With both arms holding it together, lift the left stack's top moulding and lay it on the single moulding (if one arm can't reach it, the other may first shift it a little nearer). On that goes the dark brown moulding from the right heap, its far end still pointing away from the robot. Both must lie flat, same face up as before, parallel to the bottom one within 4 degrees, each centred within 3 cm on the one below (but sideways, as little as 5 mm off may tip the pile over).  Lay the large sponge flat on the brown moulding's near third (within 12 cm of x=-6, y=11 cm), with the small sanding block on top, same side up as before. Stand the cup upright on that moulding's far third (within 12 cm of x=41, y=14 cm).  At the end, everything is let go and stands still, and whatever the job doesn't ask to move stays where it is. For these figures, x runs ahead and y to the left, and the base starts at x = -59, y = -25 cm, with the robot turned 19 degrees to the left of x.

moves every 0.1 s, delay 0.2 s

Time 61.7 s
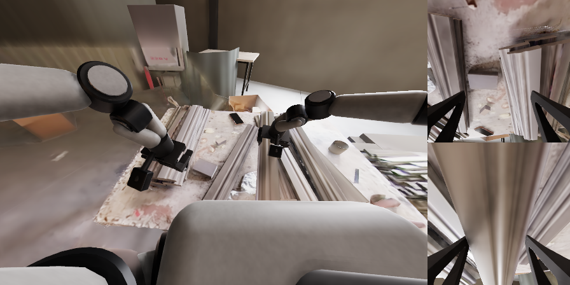C546 R563602344505598518404499529074e610514273 L468583306505599514407499536089e421500242

R480504492498502500490
R479504493498502500490
R480505493498502500490
R480505492498502501490
R482505492
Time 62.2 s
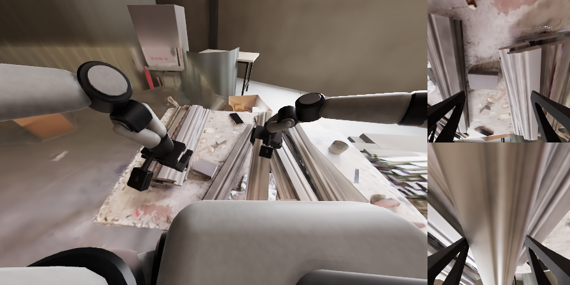C546 R556603344506598519406500534074e608515275 L468583306505599514407499536089e421500242

R483506492498501500490
R482506492498502500490
R480506491498502500490
R479505491497502500490
R480505491497501500490
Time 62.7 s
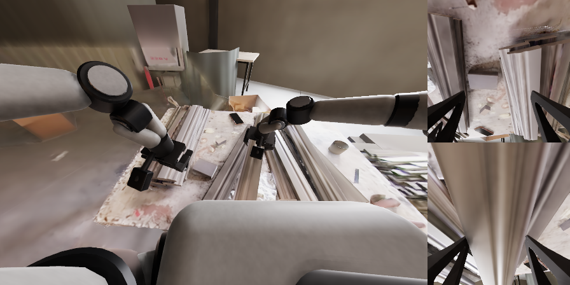C546 R549604344507598519408499538074e607517279 L468583306505599514407499536089e421500242

R480505491498501501490
R482505491498501501490
R482505490498502500490
R482505490498502500490
R480505490498501500490
